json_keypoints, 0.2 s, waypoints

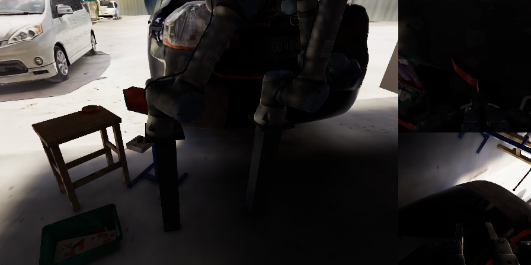R 174 -450 665, 55 59 -59, -11 75 65, 27. L 459 -414 990, 81 22 -55, 25 -97 -1, 2. Camera -888 276 1096, 85 -18 -49, -20 -98 0
{"right": {"points": [108.0, -520.5, 735.9, 177.0, -467.2, 650.1, 172.0, -432.2, 680.6]}, "left": {"points": [362.1, -439.9, 1055.7, 461.8, -424.7, 989.8, 456.1, -403.1, 990.0]}}

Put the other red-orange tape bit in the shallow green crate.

{"right": {"points": [108.0, -520.3, 736.0, 176.9, -467.0, 650.3, 172.0, -432.2, 680.4]}, "left": {"points": [355.3, -433.1, 1062.8, 454.9, -416.8, 997.1, 449.8, -397.5, 997.2]}}
